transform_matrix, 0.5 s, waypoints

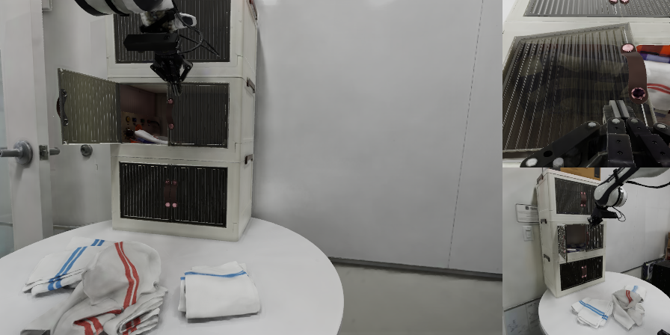R 776 -2 483, 57 0 -82, 0 100 1, 2. Camera 47 -354 347, 98 16 -12, 16 -99 3
matrix: -0.821 0.003 0.570 0.776 0.006 1.000 0.003 -0.002 -0.570 0.006 -0.821 0.483; gripper: 0.002

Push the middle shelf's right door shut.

matrix: -0.828 0.008 0.560 0.796 0.007 1.000 -0.004 0.000 -0.561 0.000 -0.828 0.486
